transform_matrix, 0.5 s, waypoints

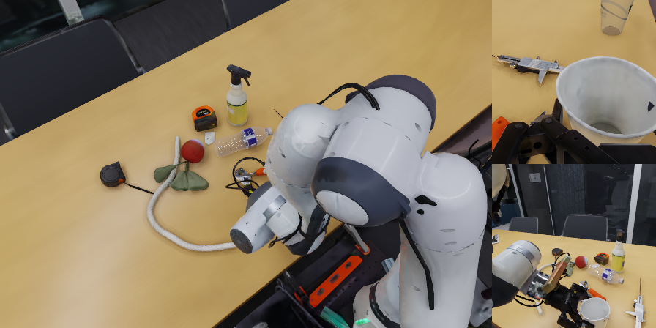R 374 -71 84, 23 -87 -43, -97 -25 -1, 82. Camera 36 390 1057, 44 -30 -85, -57 -82 0
matrix: 0.099 -0.967 0.233 0.374 -0.418 -0.253 -0.872 -0.071 0.903 -0.011 -0.429 0.084; gripper: 0.082

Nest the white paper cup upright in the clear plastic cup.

matrix: 0.104 -0.970 0.218 0.368 -0.410 -0.242 -0.879 -0.103 0.906 0.002 -0.423 0.157; gripper: 0.081
